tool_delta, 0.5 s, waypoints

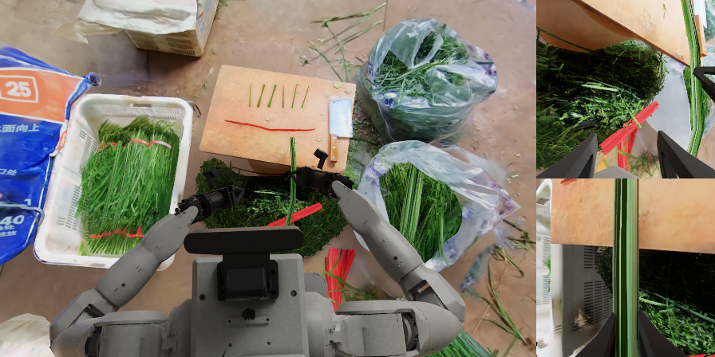R 89 1297 466, -62 65 44, 71 70 -4, 16. L -111 1266 390, 59 65 47, 75 -66 -4, 47. Camera 1367, 0 94 33, 100 0 0

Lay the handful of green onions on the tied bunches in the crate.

R487458537501501500495 L479537526494500496501
